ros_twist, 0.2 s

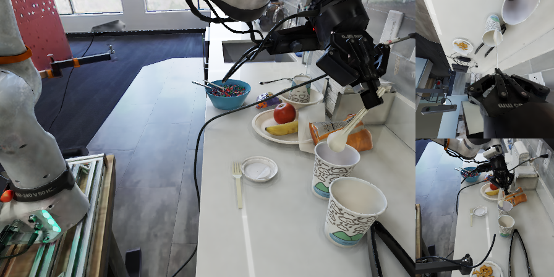R 606 -251 274, 6 -73 -68, 99 13 -5, 3. Camera 292 -540 446, 17 82 -55, 97 -23 -4

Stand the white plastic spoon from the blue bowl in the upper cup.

twist: {linear: {x: -0.007, y: -0.074, z: -0.012}, angular: {x: -0.05, y: -0.05, z: -0.07}}
gripper: {position: 0.000}
